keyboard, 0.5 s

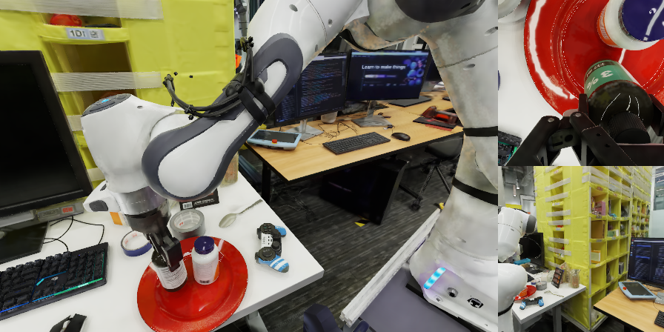R -178 419 338, 6 100 4, 72 -2 -69, 58. Camera 533, 0 49 87, 100 0 0

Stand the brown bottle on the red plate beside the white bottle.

> d1 x40
